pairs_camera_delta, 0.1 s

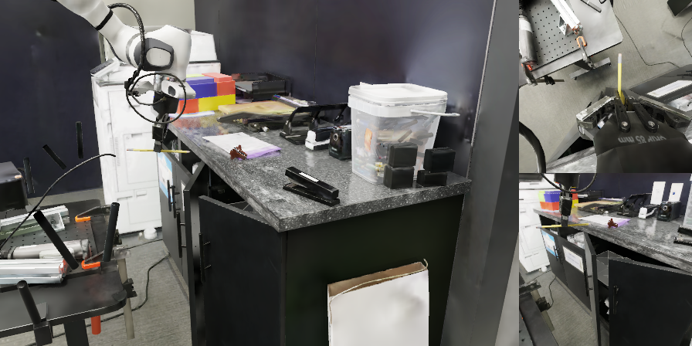R -299 -76 1388, -24 92 31, -2 -32 95, 7. Camera 579, 0 -94 -34

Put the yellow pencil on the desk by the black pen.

position x=-36 y=-6 z=-4 rotation rx=+0.5 ry=-10.1 rz=-6.3 grip=-7
